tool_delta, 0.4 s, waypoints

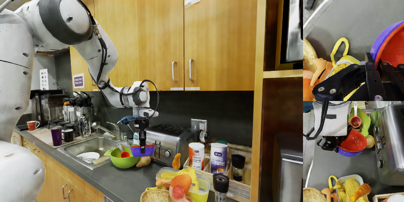R -52 317 729, 1 99 -11, -10 11 99, 7. Camera 489, 0 9 100, 100 3 0

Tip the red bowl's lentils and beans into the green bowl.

R501485538467500533493
